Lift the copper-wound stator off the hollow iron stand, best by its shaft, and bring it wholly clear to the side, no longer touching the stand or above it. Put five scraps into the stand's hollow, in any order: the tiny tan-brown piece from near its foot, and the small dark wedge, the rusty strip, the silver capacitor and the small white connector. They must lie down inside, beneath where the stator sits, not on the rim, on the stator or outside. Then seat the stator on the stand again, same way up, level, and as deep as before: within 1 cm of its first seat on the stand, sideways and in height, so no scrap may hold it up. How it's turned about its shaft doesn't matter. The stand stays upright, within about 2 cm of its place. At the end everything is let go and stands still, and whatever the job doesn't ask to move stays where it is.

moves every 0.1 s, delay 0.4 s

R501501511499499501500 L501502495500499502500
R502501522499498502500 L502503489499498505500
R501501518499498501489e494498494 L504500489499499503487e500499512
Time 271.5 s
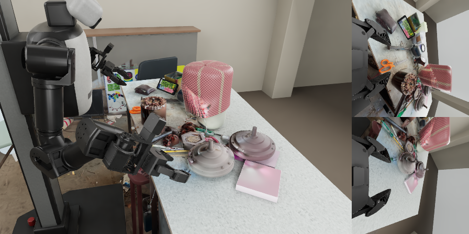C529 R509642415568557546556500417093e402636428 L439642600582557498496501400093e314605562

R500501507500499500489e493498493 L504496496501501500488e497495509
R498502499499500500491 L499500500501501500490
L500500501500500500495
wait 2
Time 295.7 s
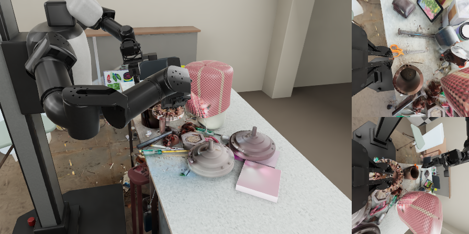C529 R494627495483564575598501521012e445579386 L454650578517599502513500401009e389561633

L522526477
L515539490
L510547497
L505552502
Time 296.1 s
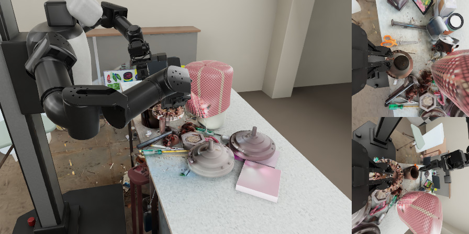C529 R494627495483564575598501521012e445579386 L469647561518598503512500401008e411558625

L505551502e510530491
L503540502e506527493
L502528500
L503513500500500500514
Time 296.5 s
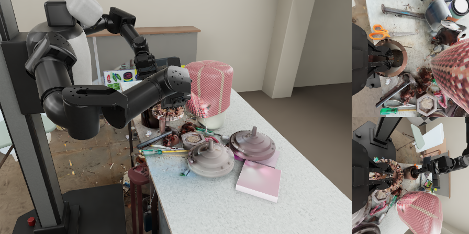C529 R494627495483564575598501521012e445579386 L476662557519598502512500401008e420565620

L501504501500500500507
L499501500500500500505
hold
hold
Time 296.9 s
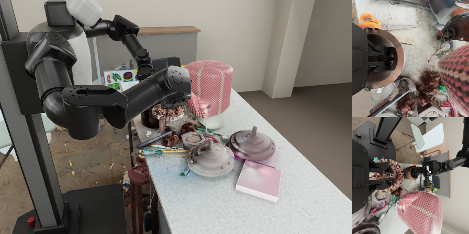C529 R494627495483564575598501521012e445579386 L477676557518598502512500401009e423573617

hold
hold
hold
hold
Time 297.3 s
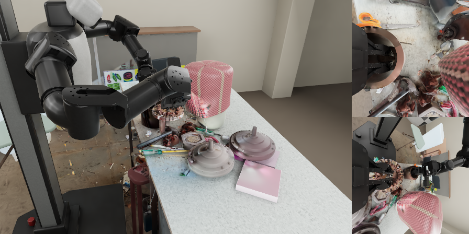C529 R494627495483564575598501521012e445579386 L477677557518598502512500401015e423573617

hold
L498489500
L497478500
L496456498
L493441498
L497441499
L501448501e488487508
L506465504500503495500e487494508
L512478505499506491500
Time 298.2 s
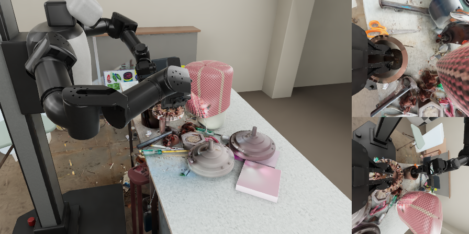C529 R494627495483564575598501521012e445579386 L475669558516599503513501401015e421570619

L523489515499511485500
L535493524499514479500
L539499529499515477500
L539503528499516477500
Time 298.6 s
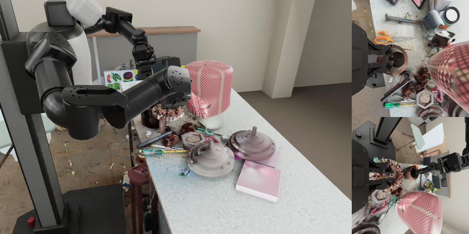C529 R494627495483564575598501521012e445579386 L475648559521598502509500400015e414564624

L534509521499512483500
L529514515499507488500e490516502
L538525509497508488500e501522498
L547534507495509486500
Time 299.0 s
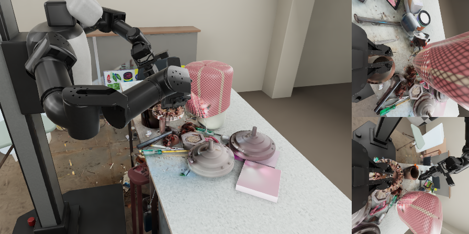C529 R494627495483564575598501521012e445579386 L490646567550586493487499401015e405565628

L543544504496506488509
L534553501497504492509
L519547497498503495515
L509536498499500497511
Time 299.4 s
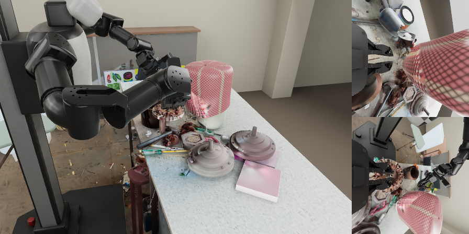C529 R494627495483564575598501521012e445579386 L506652573566572481472501404015e401572629

L503519497500500499507
L500507497e500508497
L501499498e498505499
L501498499
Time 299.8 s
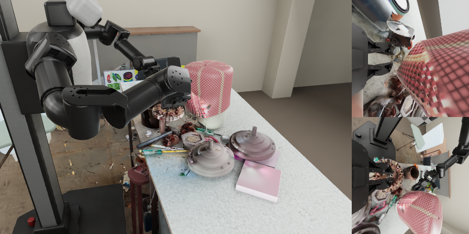C529 R494627495483564575598501521012e445579386 L519669573574563475467501405027e407582625

hold
hold
hold
L509506497499499500500
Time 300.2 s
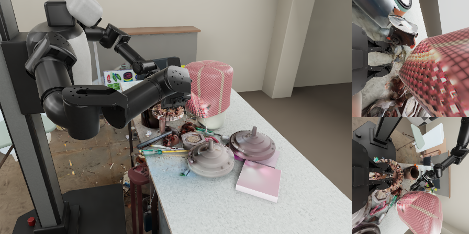C529 R494627495483564575598501521012e445579386 L519672573574562475467501405032e408585623

L517511494499498500500
L521515490500498500500
L522516490500497500500
L516514493
L510510495
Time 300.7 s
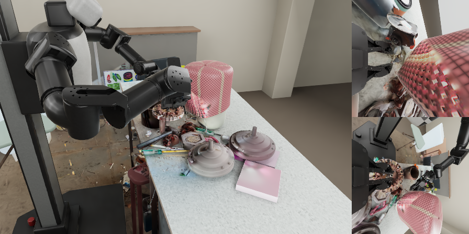C529 R494627495483564575598501521012e445579386 L520673573574562475468501405032e409585623

L505505498500500500469
L502502498500500500469
L500501499500500500478
L500501499500500500478
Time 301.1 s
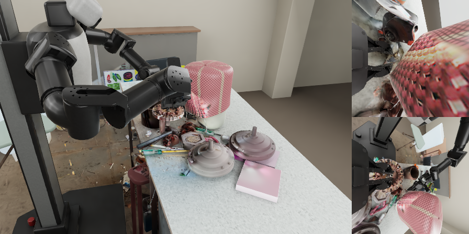C529 R494627495483564575598501521012e445579386 L528679569575562478471500404032e416590617

L500501500500500500478
L500501500
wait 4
L491494502
L483487504
L476473509501500501490
L473462510
L472451508501499503490
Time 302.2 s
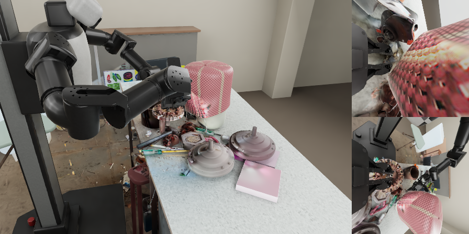C529 R494627495483564575598501521012e445579386 L529680569575562477471500404023e416590617

L471447505501498507490
L465444500502495509490
L455448498503492512490e478481511
L457462492503494512490e486489506
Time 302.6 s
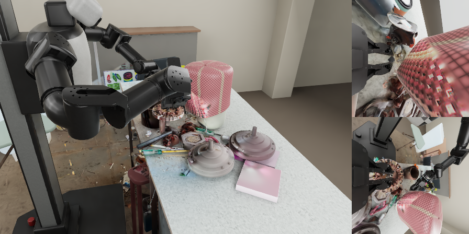C529 R494627495483564575598501521012e445579386 L518670572573565479471501404023e408584624

L467470490502496509490
L465481485504504514490
L462486481506510519490
L466489476507512520490
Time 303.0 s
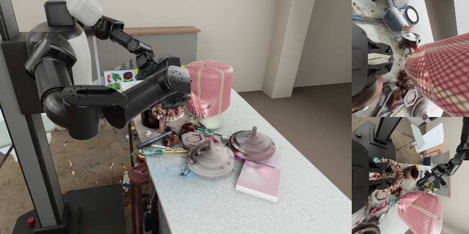C529 R494627495483564575598501521012e445579386 L500653572561578488480500402023e401574629

L465495473507513521490
L475503478505511517490e536501481
L488508487504507511490e528505484
L496524490501502506490
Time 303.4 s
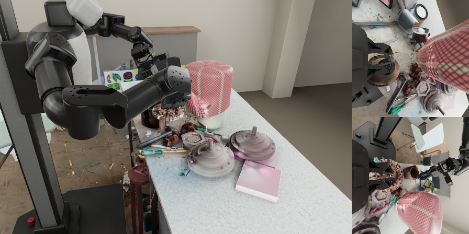C529 R494627495483564575598501521012e445579386 L483647566539592490473501404023e405570628

L500538491
L502551494
L505555494
L504544496
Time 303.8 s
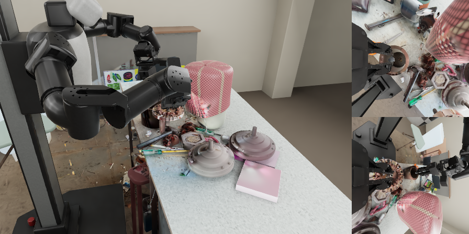C529 R494627495483564575598501521012e445579386 L474650559518598493461501408023e418571621

L502532497e502522492
L503515498500500500514e500514495
L501504497500500500507
L503498499500500499505
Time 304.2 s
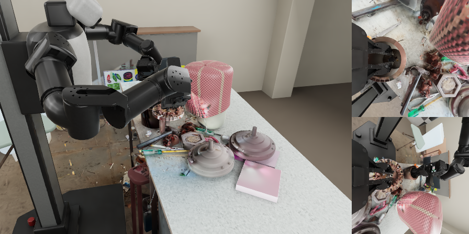C529 R494627495483564575598501521012e445579386 L476669556517598493461500408023e421579617

L502498500
L502498500
L501498500
hold
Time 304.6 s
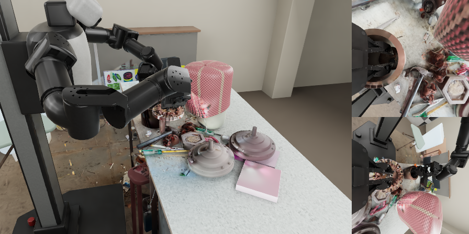C529 R494627495483564575598501521012e445579386 L476675556516599494460501408029e422584615

hold
hold
hold
hold
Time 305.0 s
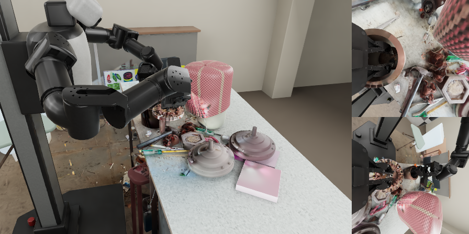C529 R494627495483564575598501521012e445579386 L476675556516598493460500408029e422584616

hold
L499491500
L497481501
L495462503
L493448504
L498446506
L501452508
L507468510499501495500e490492508
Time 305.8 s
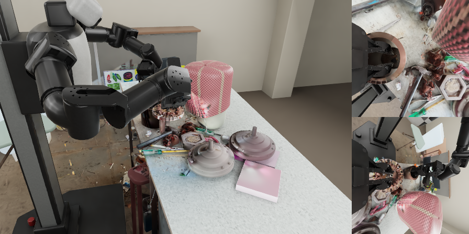C529 R494627495483564575598501521012e445579386 L475669556516599493461500408029e421581617

L512481511497502492500e484501510
L522492516493504487500
L533494522490506481500
L538499526489506478500
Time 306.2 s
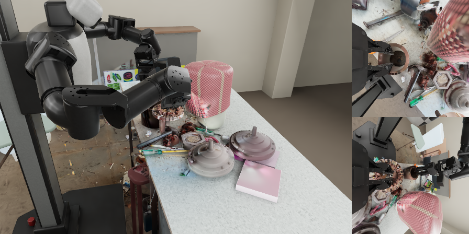C529 R494627495483564575598501521012e445579386 L474650558517598493460500408029e418573621

L538504525489506478500
L533512518492507485500
L527518514495507492500
L536528506495510494500
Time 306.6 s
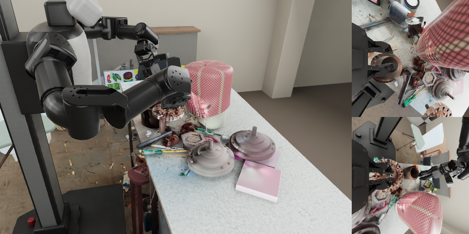C529 R494627495483564575598501521012e445579386 L486646565538590480454500411029e407575626

L543540503495513494500e519529486
L535549498495510496509e520535483
L527551494495505497509
L516542493496502498514
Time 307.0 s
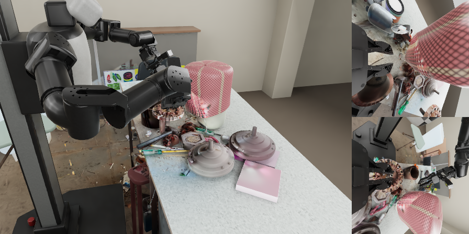C529 R494627495483564575598501521012e445579386 L502650572553577465444501417029e398580629

L506534494497500499510
L501518497499500500506
L498509498
L499502498
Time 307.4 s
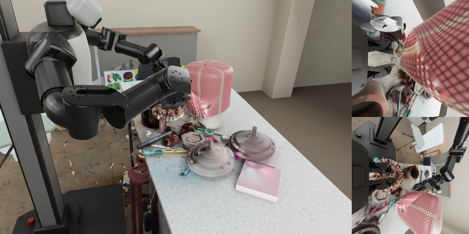C529 R494627495483564575598501521012e445579386 L516666571554570454434501425037e405590623

L499502499
L499502499
L499502498
L499502499
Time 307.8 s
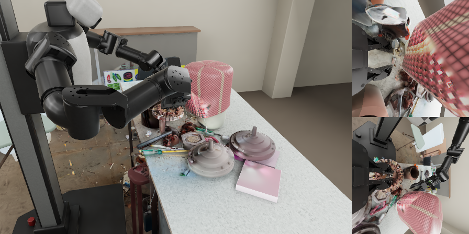C529 R494627495483564575598501521012e445579386 L517672570555569453434500425044e406594621

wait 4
L502507495500502500500
L504514491500504500500
L504517489500505500500
L504517490500504500500
L504513493
L504510495
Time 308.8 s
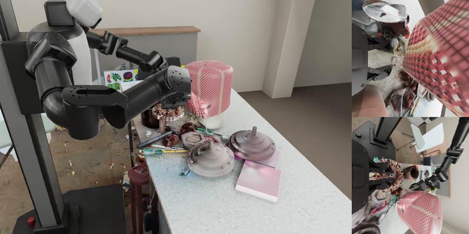C529 R494627495483564575598501521012e445579386 L517674569554569452433501426044e407595620

L503504498500500500460
L501501499500500500460
L499502501500500500465
L499502502500500500468
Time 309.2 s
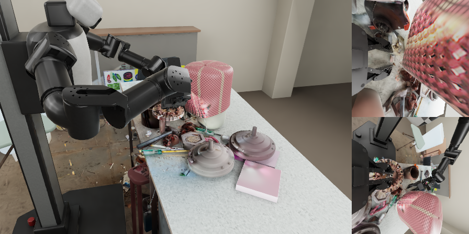C529 R494627495483564575598501521012e445579386 L519680566551569449429501429044e410598616

L499502502500500500468
L499502502500500500468
L499502501
L499502501
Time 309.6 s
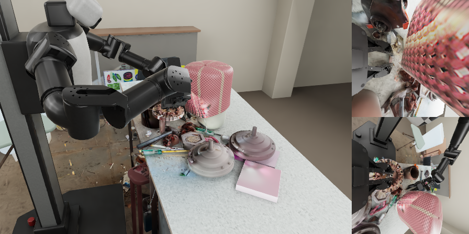C529 R494627495483564575598501521012e445579386 L520680565552569449429501429033e411598616

L499501501
L499501501
L499501501
L499501501
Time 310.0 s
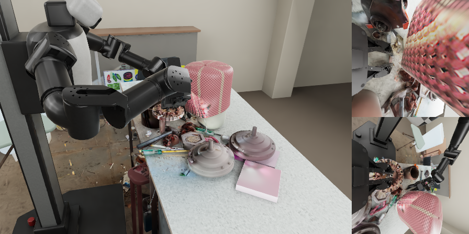C529 R494627495483564575598501521012e445579386 L520680565552568449429501429033e411598616

L499501501
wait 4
L494493506
L489485511
L487467515501500501490
L488452514501500500490
L485439509503498501490
L478440504504495503490
L470441494505491503490e479479514
L463448492506487504490e481485510
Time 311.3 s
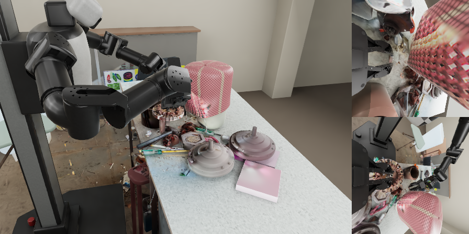C529 R494627495483564575598501521012e445579386 L513675570549572450430499429033e406594621

L469462485504491505490
L480473487504494505490
L478481481507494512490
L472484473510493518490
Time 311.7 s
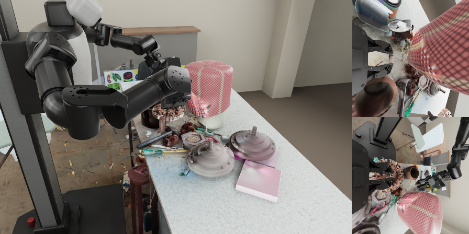C529 R494627495483564575598501521012e445579386 L503658574549578461438500422033e399584627

L472486467511493521490
L465493468514492525490e557476475
L470501474513493523490e549475477
L478507484512494519490e540477478
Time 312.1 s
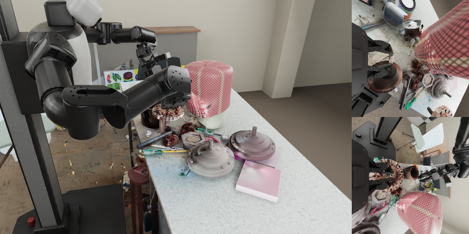C529 R494627495483564575598501521012e445579386 L486649569538590477450499413033e403582626

L492524492507498508490
L500536493
L500548491
L504552492
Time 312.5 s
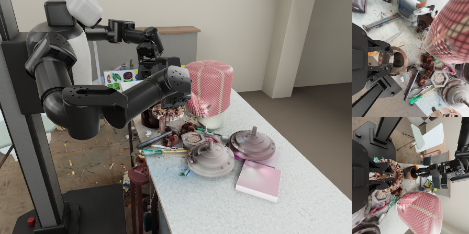C529 R494627495483564575598501521012e445579386 L475649559513599493459499409033e419578619

L504541493
L503528493
L505511493498499500514
L504501494498499500507
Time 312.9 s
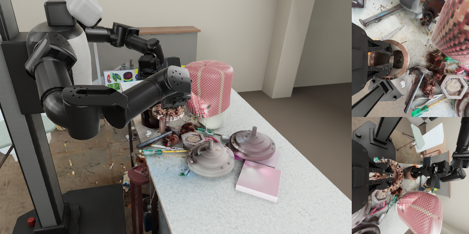C529 R494627495483564575598501521012e445579386 L474665558509600498460502408033e424582614

L505496495499500499506
L505496496
L504496496
L504496496
